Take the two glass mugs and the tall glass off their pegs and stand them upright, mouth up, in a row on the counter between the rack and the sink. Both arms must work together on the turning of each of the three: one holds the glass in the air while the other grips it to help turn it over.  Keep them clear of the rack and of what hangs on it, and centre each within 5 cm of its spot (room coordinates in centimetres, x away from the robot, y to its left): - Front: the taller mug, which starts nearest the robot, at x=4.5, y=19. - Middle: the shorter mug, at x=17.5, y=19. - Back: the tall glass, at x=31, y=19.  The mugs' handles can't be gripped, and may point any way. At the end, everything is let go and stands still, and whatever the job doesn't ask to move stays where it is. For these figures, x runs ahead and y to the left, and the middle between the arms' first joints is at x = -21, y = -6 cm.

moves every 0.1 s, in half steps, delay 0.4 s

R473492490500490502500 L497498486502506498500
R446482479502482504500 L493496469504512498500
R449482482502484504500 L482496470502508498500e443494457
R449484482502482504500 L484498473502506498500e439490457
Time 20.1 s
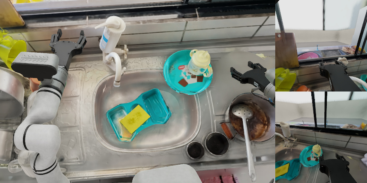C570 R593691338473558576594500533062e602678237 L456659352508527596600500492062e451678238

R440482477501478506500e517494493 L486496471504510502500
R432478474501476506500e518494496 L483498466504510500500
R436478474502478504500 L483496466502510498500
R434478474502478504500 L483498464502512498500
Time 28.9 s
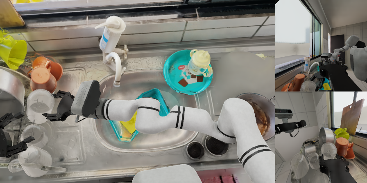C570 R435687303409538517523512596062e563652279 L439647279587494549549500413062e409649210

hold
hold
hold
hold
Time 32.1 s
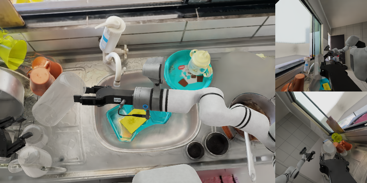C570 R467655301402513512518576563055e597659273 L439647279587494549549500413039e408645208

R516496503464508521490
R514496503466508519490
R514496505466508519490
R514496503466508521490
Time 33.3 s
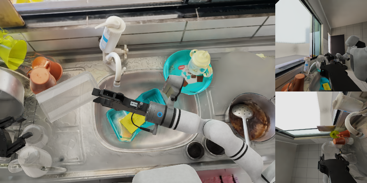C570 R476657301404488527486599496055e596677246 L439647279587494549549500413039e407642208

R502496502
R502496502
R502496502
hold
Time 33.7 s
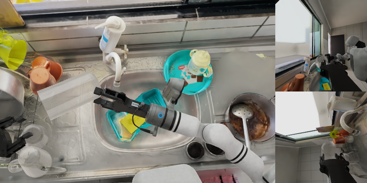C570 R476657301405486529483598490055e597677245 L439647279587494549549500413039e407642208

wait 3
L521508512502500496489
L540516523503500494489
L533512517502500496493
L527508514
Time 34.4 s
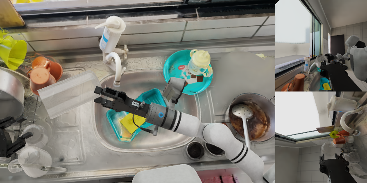C570 R477657302405486529483598490055e597677245 L439647279587494549549500413039e407642207

L529508516500498498500
L533510515
L521508508
L517504508
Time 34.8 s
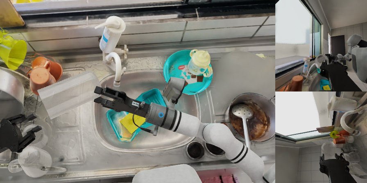C570 R477657302405486529483598490055e597677245 L444649282587492549550501413029e408645206

L517502509
L517504508
L514504505
L514504505
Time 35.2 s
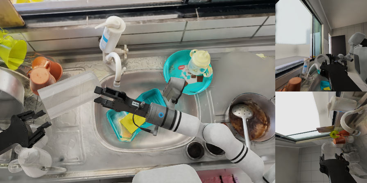C570 R477657302405486529483598490055e597677245 L449650285586491550550500414029e410647204

L515502507
L513502507
L508502503500502498472
L502502500500502498472
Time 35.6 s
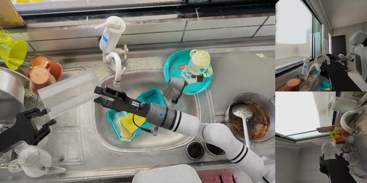C570 R477657302405486529483598490055e597677245 L452651286586491550550500414029e411648204

L502502500500500498483
hold
hold
hold
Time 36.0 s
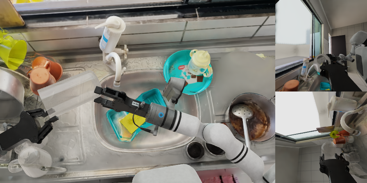C570 R477657302405486529483598490055e597677245 L454651287586491550550500413011e411649204

hold
hold
hold
hold
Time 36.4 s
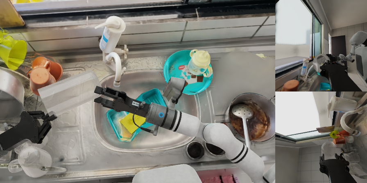C570 R477657302405486529483598490055e597677245 L454651287586490550550500413005e411650204

R498500498500500500514
R498500498500500500508
R500500498500500500506
hold
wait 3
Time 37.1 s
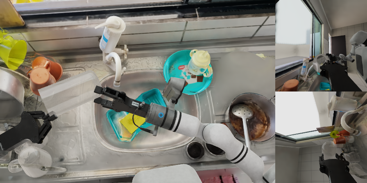C570 R477656302405486529482598490061e597677245 L454651287586490550550499413005e411650204

R525506494
R551510486
R565508487512502501500 L504498498495498510496
R567506486526504504500 L510500499489496517496
R553502490530504507476 L514502495482494525496
R539498495532504507476e485508469 L516506495477494530496
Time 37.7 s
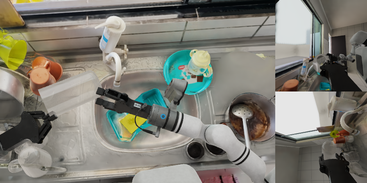C570 R479656300405486528482598491061e598678242 L454651287586490550550499413005e411649203

R528494496533502509484e487504491 L519506494475494532496
R526496496533502509500 L521508494475492532496
R522494498536502507500 L520512496475492534496
R520492498536502507500 L518514498475494534496
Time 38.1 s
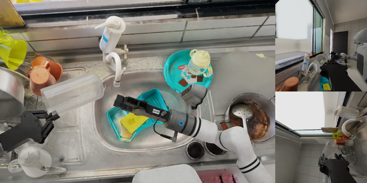C570 R490657298406480527481598508054e598680230 L456651288585502553553498415005e410644198

R518492498536502507500e500498526 L516518499475494534496e496416498
R516492497536502507500e507496533 L516522501475494532496e499416508
R518494498536502507500 L518526506477494532496
R518494498538502507500 L515528507475494534496
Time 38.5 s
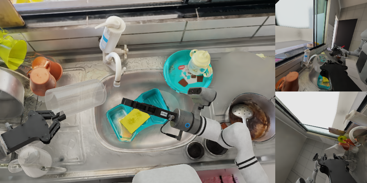C570 R496656296408467521477590538038e595681230 L460652287578532554559494419005e408625191

R516492497536502507500 L513532509475494534496
R514490497536502507500e504490547 L513536513477494534496
R514490497538502505500e508486551 L513542517477496534496
R516494499538502503500 L512542521477496536496
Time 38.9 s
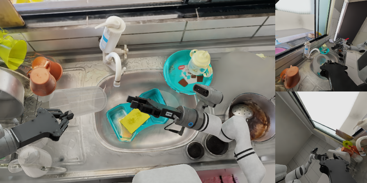C570 R500654296410458513474575562038e594680236 L464655288566556550564493424005e408607193

R518492500538502505500 L509548533477496536496
R516492497538500507500 L507554541477496536496
R514492497532500505500 L488574549475490534496e640418652
R510494499526500504500 L486584547477494530496
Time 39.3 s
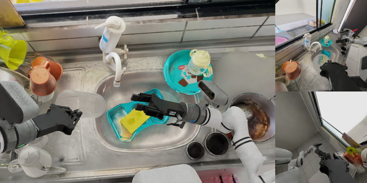C570 R503652295412452503473554580038e593679244 L467663291549576541570493429005e414585207

R512494499526502504500 L484580541480494524496
R510494499526502504500e503478538 L484568543487496517496
R512494499526502504500e503476540 L488562549491498513496
R512496501524502502500 L484560549491498511496
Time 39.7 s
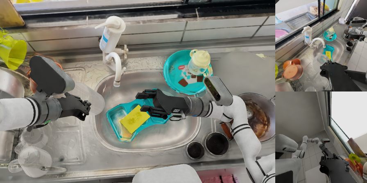C570 R507651294414450491473531591038e591676253 L470672300533589532573498431005e436564231

R508496501514500501500 L489540531495498508496
R506496503514500501500 L487536535495498508496
R508498501518502504500 L488538549496500506496
R510496501520502504500 L483542563495500508496e511552559
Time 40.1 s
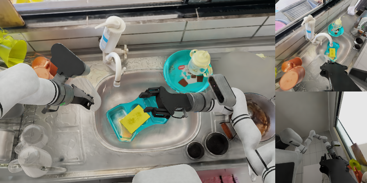C570 R509650294415450483474513596038e591672260 L468684309522594525575500434005e448566250

R506498501512500501500 L485530535496500506496
L482520541
L479514556
L474514570
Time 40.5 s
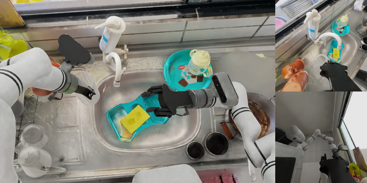C570 R510650294416450478475501597038e589669265 L466691318518596522576501435005e452573261

L483512539
L483512531
L483508535
L479508540
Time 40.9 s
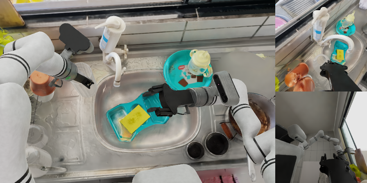C570 R511649294416451476474497597038e589668267 L463695329517596521576501435005e452581268

L484508529
L486510519
L487510517
L489508513
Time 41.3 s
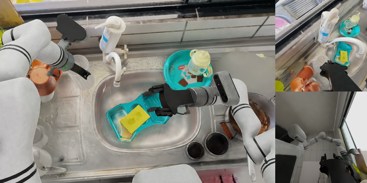C570 R511649294416451476474497597038e589667267 L461696335517596521576501435005e452587272

L489508511
Re510494503 L493504507
Re510494505 L496508504
L498512502
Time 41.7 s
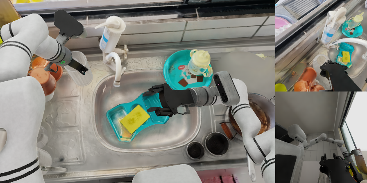C570 R511649294416451476474497597038e589667267 L458697340517596521576501435005e451593275

L496516502
L496510502
L498504502
hold
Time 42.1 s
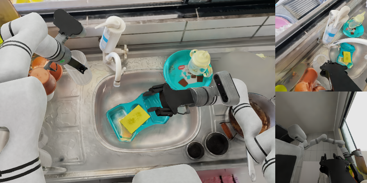C570 R511649294416451476474497597038e590667268 L457699341517596521576501435005e451596276

hold
hold
hold
hold
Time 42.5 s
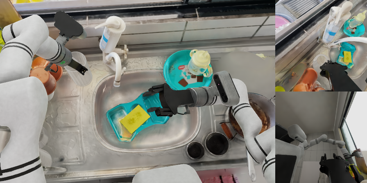C570 R511649294416451476474497597038e590667268 L457701341517596520576501435005e451597276

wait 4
L498504500
L498506500
L498506498498500502520
L500504498498500502520
L500504498500500500516
L499504494
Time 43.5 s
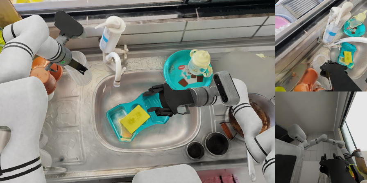C570 R511649294416451476474497597038e590667268 L457701342517596521576501434005e451597276

L499502494
L498500496
hold
L500472498
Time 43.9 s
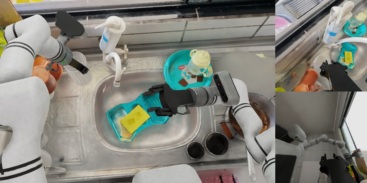C570 R511649294416451476474497597038e590667268 L457701342516596521576502434023e451597277

L502444498
L511432483
L517436463
L521454444500498500500
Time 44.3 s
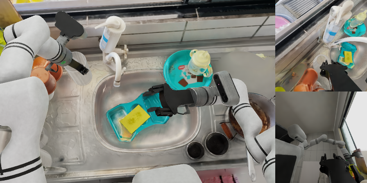C570 R511649294416451476474497597038e590667268 L457700341516597521576501434023e451596276

L521466440
L522476432500498502500
L516482459
L500482458500492504539
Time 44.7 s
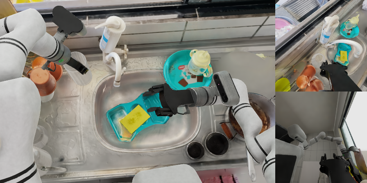C570 R511649294416451476474497597038e590667268 L459689336516597520576501435023e452586271

L483480444497484510539
L486476431495484510527
L497480460499492506508e501470464
L485482461499488508500e503474464
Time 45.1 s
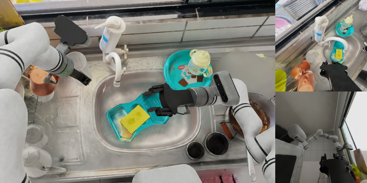C570 R511649294416451476474497597038e590667268 L462685325514597521578502437029e453575263

L470480451497478512500
L472480449497480512500
L472480453497482514500
L462480449497476516500
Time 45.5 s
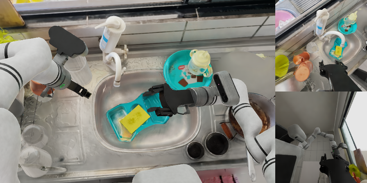C570 R511649294416451476474497597038e590667268 L459682314506598519584506446061e456567255

L471484459497482512500
L469488459495482512500
L456490452495476516500
L464492455495482514500
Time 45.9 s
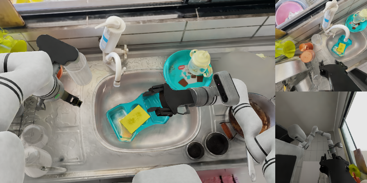C570 R511649294416451476474497597038e590667268 L451678304494598517591513461061e461563248

L463500459495484512500e511496491
L452508456495478514500e508500501
L452512456495478514500
L461518469497486510500
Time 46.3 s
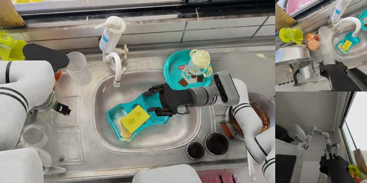C570 R511649294416451476474497597038e590667268 L443675296482598512595520475061e467560244

L468522479497492506500
L471522482498492504500
L477518486498492504500
L481516486498494504500
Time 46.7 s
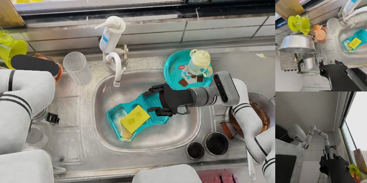C570 R511649294416451476474497597038e590667268 L435677288473596506595528488061e469560244

L485514489
L487512489498496502500
L487510491
L487510491498496502500
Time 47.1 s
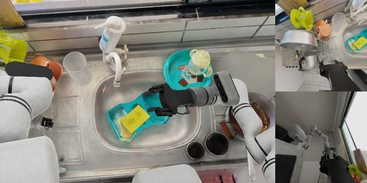C570 R511649294416451476474497597038e590667268 L430680286470595504595530493061e470562247

L487510491498496504500
L493508493
L496504496
hold
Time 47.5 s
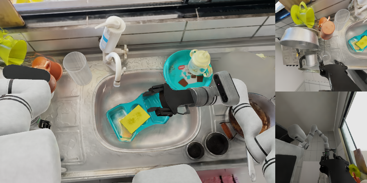C570 R511649294416451476474497597038e590667268 L427682284469595503595531495061e470563249

hold
hold
hold
hold
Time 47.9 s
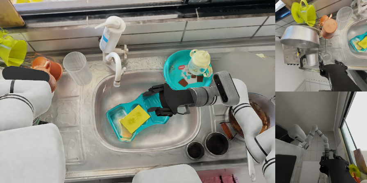C570 R511649294416451476474497597038e590667268 L426683283467594501594533496061e470564251

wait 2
L495520514
L487538529
L484546529
L484544523
L487538511
L488534505
L492520499
L496514496
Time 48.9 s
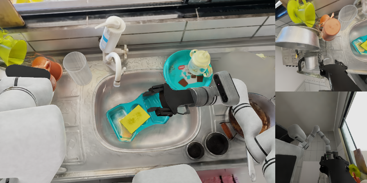C570 R511649294416451476474497597038e590667268 L424690288467594501594533496061e468568257

L497512492
L499510490
L499504488
L499500488
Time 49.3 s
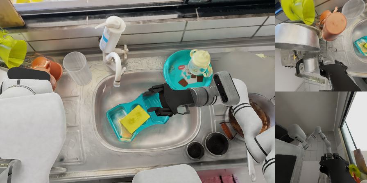C570 R511649294416451476474497597038e590667268 L422696289467594501594533496061e467572262

L499500486
L501500488
L499498486
L499498486e491492491
